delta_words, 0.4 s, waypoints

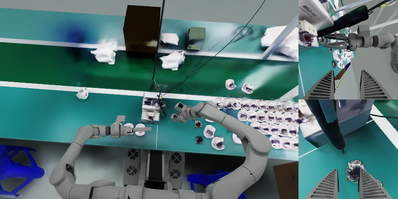R 214 1237 480, -30 92 23, 57 -2 82, 47. L 14 1131 354, 99 11 8, 13 -96 -24, 62. Camera 1306, 2 89 45, 100 -2 0

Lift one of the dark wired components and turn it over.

R right 7 down 4 away 24 tipnear 1 cw 3 open 1 L right 34 up 2 away 3 tipnear 4 cw 4 tipright 7 open 1
